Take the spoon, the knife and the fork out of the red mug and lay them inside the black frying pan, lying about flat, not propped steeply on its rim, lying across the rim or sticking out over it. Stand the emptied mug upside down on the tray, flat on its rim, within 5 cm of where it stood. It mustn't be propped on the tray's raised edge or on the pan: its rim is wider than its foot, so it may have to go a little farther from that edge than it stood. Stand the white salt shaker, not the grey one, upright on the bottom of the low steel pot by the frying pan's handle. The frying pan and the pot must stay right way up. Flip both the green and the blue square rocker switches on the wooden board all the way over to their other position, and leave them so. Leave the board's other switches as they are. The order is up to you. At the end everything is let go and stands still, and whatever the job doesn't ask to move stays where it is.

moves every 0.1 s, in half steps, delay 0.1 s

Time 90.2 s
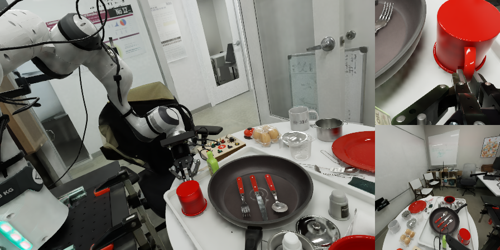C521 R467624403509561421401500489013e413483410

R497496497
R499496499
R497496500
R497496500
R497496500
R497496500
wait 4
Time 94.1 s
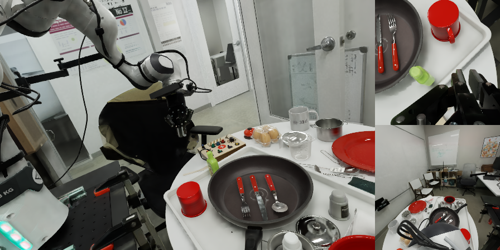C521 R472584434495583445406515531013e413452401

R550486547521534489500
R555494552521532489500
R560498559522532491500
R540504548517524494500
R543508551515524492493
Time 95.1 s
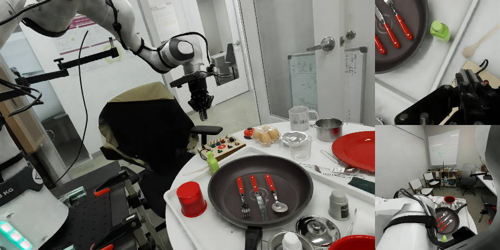C521 R496581448493594468423515562005e425457399

R554524562520528491490
R554542559521530489495
R553560555522532488500
R541564550521530489500
R532578544521528489500
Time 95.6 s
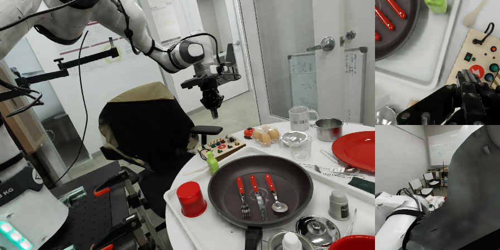C521 R508586456496598481435512575000e431464399

R527586542521528489500
R522586538520528491500
R515568531517522494500
R511558529514518494500
R509548528513516495500
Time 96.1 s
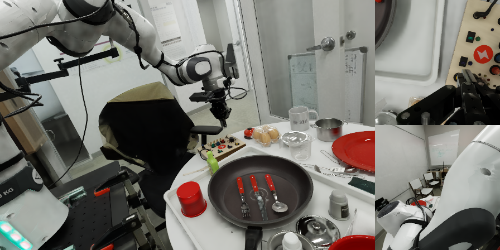C521 R514600459500600492447507585000e435473400

R508542529513516495500
R505538527511514497500
R504532525511514497500
R501528523508512497500
R499524521507510498500
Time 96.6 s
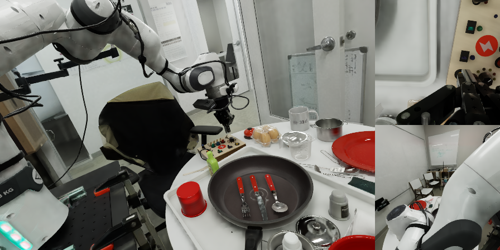C521 R517607461503600498454503589000e437479400

R499522521507508498500e507520498
R499522521507508498500
R499522518507508498500
R499516516504506498500
R496512513
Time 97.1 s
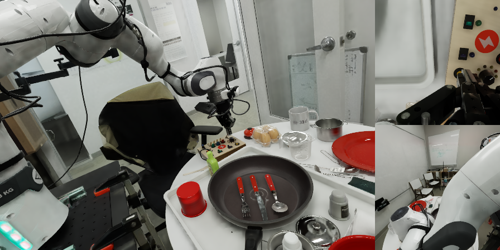C521 R518611462504600501458501591000e438482399

R495506514
R492504514
R492504514
R492504512
R493504510
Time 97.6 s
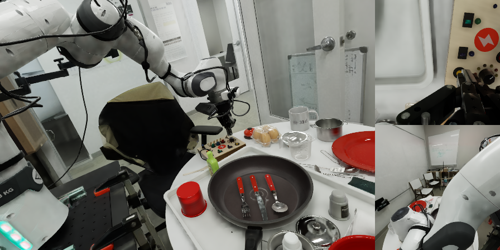C521 R519611463504600502459500591000e439483399

R495504506
R497502503
hold
hold
hold
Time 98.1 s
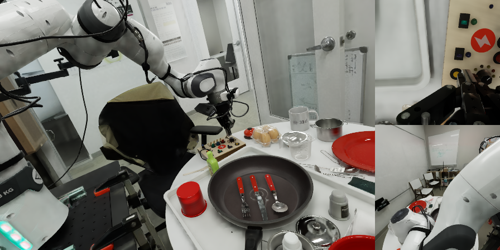C521 R518612464504600502459500591000e438483399

hold
hold
hold
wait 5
R493518496499504504500
R491530495497506506500
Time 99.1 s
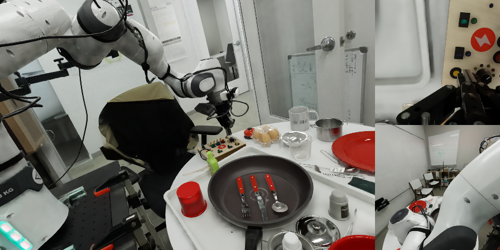C521 R518612464505600502459500591000e438484399

R490540493497508509500
R491532497497506509500
R494528500497506509500
R497522503500506508500
R499520501500506508500
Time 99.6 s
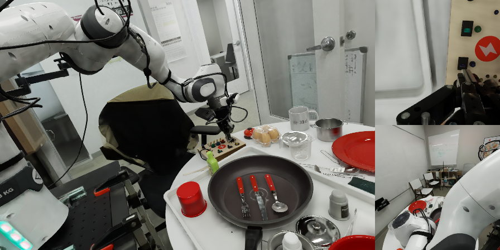C521 R516618463503600500463501593000e438488399

R499520501500506508500
R499520501500506511500
R499520501500506511500
R499516501502504510500
R499512504503504508500
